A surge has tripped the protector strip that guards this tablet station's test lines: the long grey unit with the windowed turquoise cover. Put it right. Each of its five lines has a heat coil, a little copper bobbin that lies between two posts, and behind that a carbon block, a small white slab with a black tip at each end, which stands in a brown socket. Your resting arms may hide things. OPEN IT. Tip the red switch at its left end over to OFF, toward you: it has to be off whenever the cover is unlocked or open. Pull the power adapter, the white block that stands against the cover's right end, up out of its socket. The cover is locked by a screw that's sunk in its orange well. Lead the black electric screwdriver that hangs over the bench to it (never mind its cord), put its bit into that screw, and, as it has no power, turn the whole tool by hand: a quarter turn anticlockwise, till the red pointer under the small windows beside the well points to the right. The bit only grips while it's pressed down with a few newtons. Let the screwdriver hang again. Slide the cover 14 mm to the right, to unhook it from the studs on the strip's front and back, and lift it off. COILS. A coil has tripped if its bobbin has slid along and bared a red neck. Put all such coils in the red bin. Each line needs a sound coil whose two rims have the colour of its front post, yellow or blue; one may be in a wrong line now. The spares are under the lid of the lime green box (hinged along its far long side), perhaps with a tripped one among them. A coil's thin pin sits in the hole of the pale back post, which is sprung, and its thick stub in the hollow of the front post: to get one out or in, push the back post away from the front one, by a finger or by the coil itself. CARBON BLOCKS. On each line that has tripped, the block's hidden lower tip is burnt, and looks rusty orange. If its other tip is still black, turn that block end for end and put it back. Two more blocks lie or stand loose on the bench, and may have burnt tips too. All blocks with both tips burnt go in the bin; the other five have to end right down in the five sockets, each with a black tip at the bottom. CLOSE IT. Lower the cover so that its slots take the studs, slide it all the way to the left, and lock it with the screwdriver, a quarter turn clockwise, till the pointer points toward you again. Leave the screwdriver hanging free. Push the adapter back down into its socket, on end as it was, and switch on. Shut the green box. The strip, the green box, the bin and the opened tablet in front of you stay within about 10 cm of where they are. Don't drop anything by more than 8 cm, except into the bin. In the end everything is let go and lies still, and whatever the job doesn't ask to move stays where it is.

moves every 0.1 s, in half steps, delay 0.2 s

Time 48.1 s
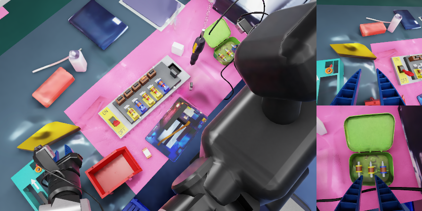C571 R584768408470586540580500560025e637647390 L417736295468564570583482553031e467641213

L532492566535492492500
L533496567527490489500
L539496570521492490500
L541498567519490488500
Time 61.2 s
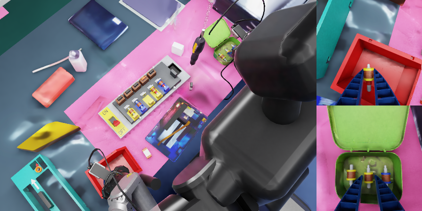C571 R583784412468586539577500564025e633660391 L449772274453585524548501588019e464663217

R497510503
R497510503
R497508503
R497504503500500500474
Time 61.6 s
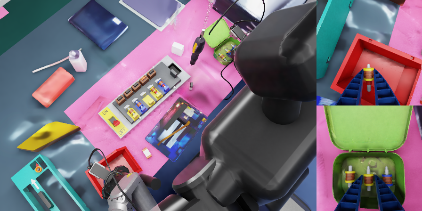C571 R583786413468586539577500564025e632662391 L449772274453585524548501588019e464663217

R499502501500500500474
R499500501500500500482
R499500501500500500482
R499500501500500500482
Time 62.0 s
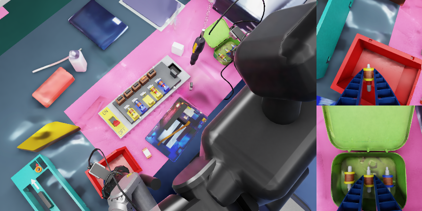C571 R582787413468586539577500564018e632662391 L449772274453585524548501588019e464663217

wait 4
R501474499 L500500500501500501518
R505450494 L500500500500500500518
R504430490503498500490 L506476497500498500515
R501426482504496498490 L511448497
R473444447507482496490 L514434497
R450462419513470493490 L511434497
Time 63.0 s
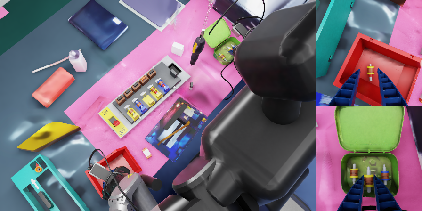C571 R583777410468586539577499564018e634656391 L450770273453585524547501588036e464661216

R433482396510464493490 L506460500
R431490393507464493490 L500486503
R424496397503466494490 L499498504
R419498402498468496490 L499498504
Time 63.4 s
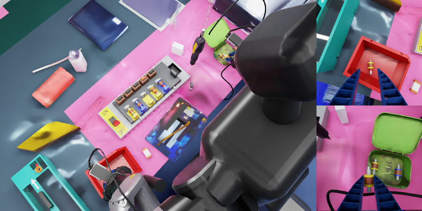C571 R574770395465585540562489578018e632657392 L452760272453585524547501588036e465653214

R411496411494474497490 L497498503
R407494418490478496490
R393488432487488499490
R385482444484496499490
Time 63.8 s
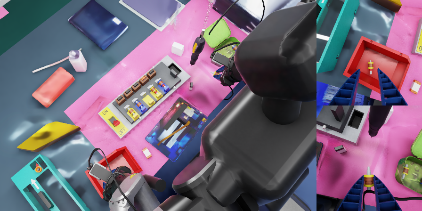C571 R561770378463587532546488588018e623668394 L452760272453585524547501588036e465653214

R380478455483504498490
R374474464483512498490
R372472472482520496490
R372472478479524494490
